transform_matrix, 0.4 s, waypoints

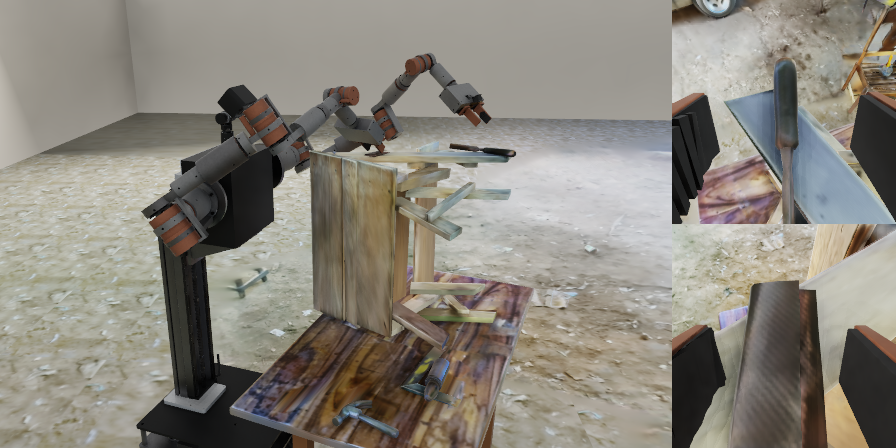R 394 210 655, 30 69 -66, 93 -37 3, 50. L 725 335 745, 72 -31 -62, -39 -92 0, 58. Camera 946 -1676 1093, -32 88 -34, 94 34 0
right matrix: 0.226 0.928 0.296 0.394 0.617 -0.371 0.694 0.210 0.754 0.026 -0.656 0.655; gripper: 0.050
left matrix: 0.569 -0.394 0.722 0.725 -0.247 -0.919 -0.307 0.335 0.785 -0.004 -0.620 0.745; gripper: 0.058

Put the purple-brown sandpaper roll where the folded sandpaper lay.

right matrix: 0.215 0.933 0.290 0.395 0.622 -0.360 0.695 0.210 0.753 0.031 -0.658 0.663; gripper: 0.052
left matrix: 0.574 -0.395 0.718 0.725 -0.248 -0.919 -0.307 0.335 0.781 -0.002 -0.625 0.742; gripper: 0.057
